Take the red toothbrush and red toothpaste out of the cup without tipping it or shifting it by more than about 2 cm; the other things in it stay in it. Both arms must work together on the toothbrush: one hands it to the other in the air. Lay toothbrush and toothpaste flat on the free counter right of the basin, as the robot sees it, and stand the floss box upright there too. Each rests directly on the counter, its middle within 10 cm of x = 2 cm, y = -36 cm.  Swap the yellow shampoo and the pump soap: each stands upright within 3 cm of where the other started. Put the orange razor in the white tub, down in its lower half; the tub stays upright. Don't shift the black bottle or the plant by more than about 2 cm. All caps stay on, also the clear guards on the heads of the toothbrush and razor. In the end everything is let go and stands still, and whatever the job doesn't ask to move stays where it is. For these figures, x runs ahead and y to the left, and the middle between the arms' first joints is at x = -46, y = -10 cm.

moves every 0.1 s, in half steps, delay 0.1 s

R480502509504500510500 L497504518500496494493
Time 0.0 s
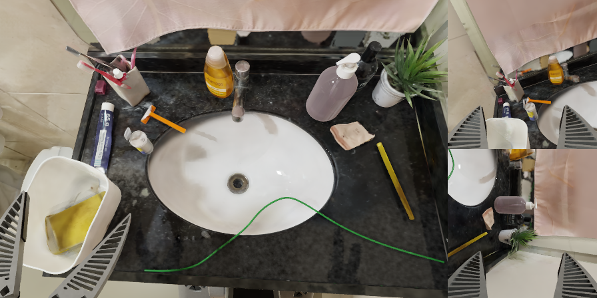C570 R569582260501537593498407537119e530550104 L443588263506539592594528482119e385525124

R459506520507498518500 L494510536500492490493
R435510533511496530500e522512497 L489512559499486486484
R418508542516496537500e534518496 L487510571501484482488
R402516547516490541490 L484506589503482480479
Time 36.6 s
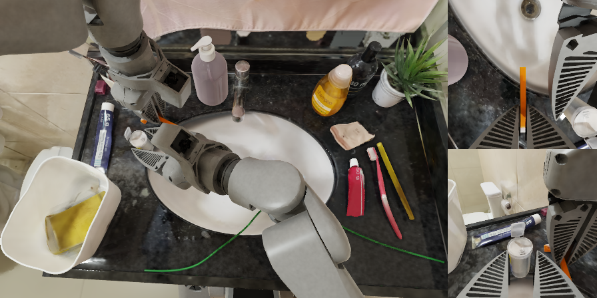C570 R444631303423549541547500588037e536581186 L450635319493600501456498410008e428506251

R498500498500500500490 L502500498500500500495
R498502496500500500490 L498502500500500500495
R500502496500500500490 L496500500500500500495
R500502498498500500495 L498500500500500500505
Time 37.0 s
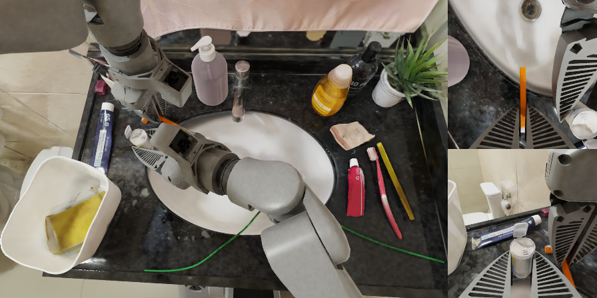C570 R444631303423549542547500588031e536581186 L450635319493600501456498410008e428506251

R500502498500500500495
R516486491500500500495 L500488500
R531470483500500502505 L502476498
R563466477502506502500 L502460498500502500500
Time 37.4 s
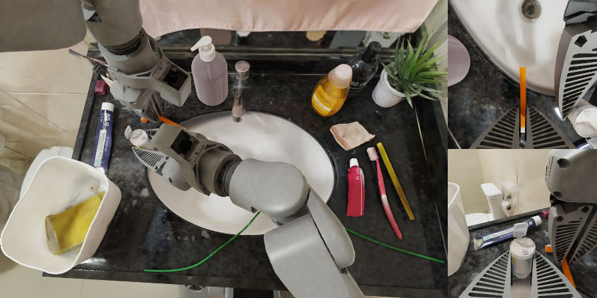C570 R445628301423548541547500588031e537582184 L450634319493600501456498410008e427505251

R591468478506512502500 L502452498500504500500e496458498
R613472473508516504500 L504440498500510500500e496448496
R627476468508520504500 L510426506502518500500
R631482470506524504500 L512418499500524498500
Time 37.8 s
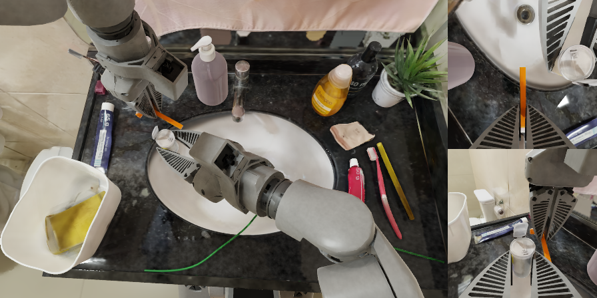C570 R464620298426544551555497583031e544585171 L451624318493600501451497413008e425498250

R631486476504526504500 L510416496500530498500
R633494482500530502500 L501416488500534498500
R633498486500532502500e488486422 L495416478500538498500e479430475
R634502490498534502500e479482431 L478432461500536500500e464428466
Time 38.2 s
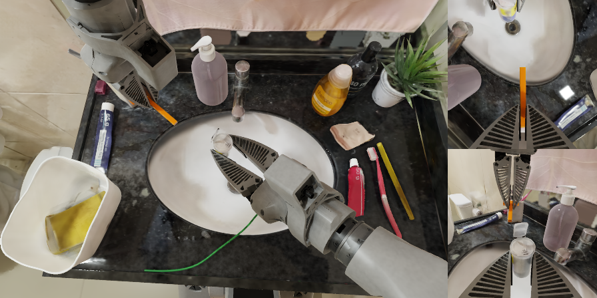C570 R491616295436540566570496571031e548586154 L452609315494600501433497426008e420488246

R634502492498534500500 L476438453502536498500
R636502494498536500500 L461464444502530496500
R638504494498536502500 L453484436502526496500
R634504492496540502500 L451492434500522498500e444466449
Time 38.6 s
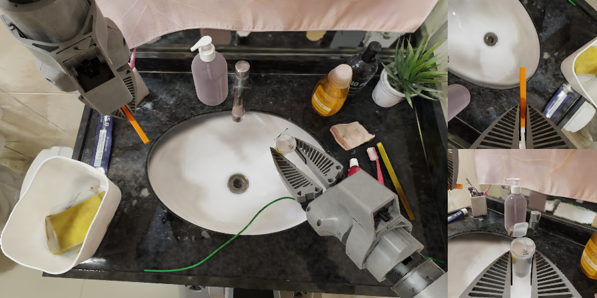C570 R523616294457541580587497548031e543582142 L444601302496600502416497446008e409478237

R636502494496546502500 L455492434500522498500e452468448
R630506494494552502500 L459482444504524498500
R626510496492556500500 L457488438502522496500
R608508497492556502500 L457494436500522496500
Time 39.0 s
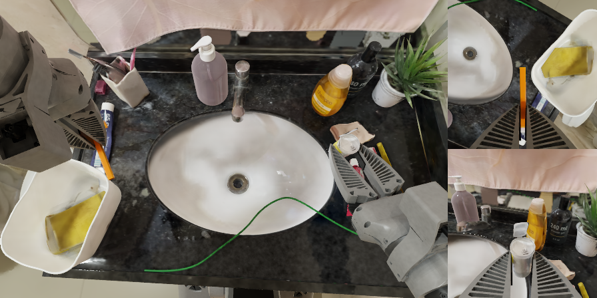C570 R547616294483542589598498520031e535578137 L436601290496600502409497458008e399474228

R558504497494532502500e488494499 L476494465500512498500e472494463
R514504495498508502500e530510491 L494494490e495488488
R544504498496522500500 L483492477502510498500
R542502500496522500500e494500506 L485498473502510498500e475506471
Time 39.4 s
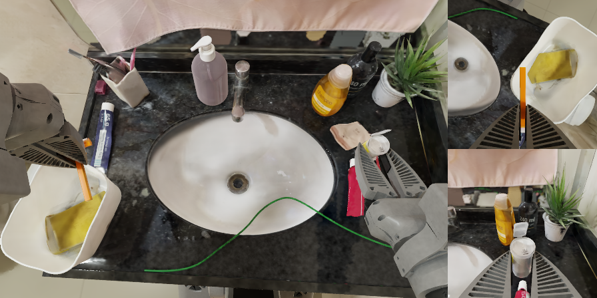C570 R560617294505546589600500495031e531576137 L430600282497600502406498467008e392474221

R514498501500508500500e516508499 L496496490e489502486
Re528510493 L502496504e500498500
R546508506498522500500 L485498481500508500500
R544510504496522500500e495506518 L485500481500508500500e481510479
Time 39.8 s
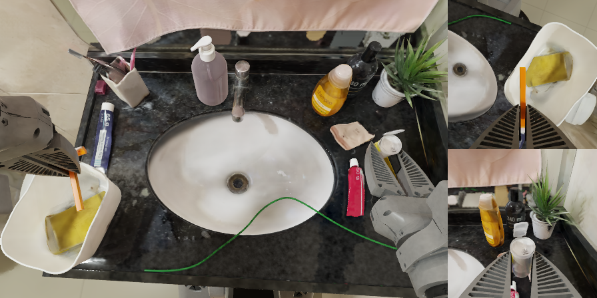C570 R564618294511546588599500488031e532577137 L428600280498600502405499470008e390475217

R512504503498508502500e518510507 L494498492e491506488
Re528512497 Le498500498
R548506506498520498500 L483498479500508500500
R579524516498528500500 L472498463500514500500
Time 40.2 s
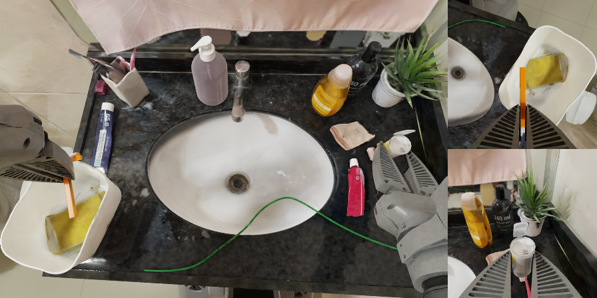C570 R571619294521548585597500476031e533578141 L426600276498600502404499474008e386477213

R579536524498524502500 L474496461500514498500
R561528523500516500500e526520537 L479496469500510498500
R539518522502508500500e539522522 L481498475500508500500
R531508513 L489498486
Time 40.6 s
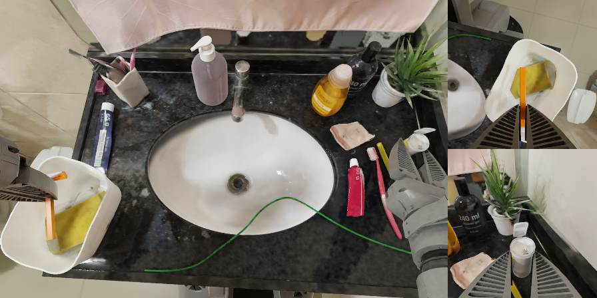C570 R581626298530549582594501465031e532580147 L422600270499600502402500481008e382480207

R514500505 L498498496
R508496502
R508496502
R508496502
R508498502
R506498500
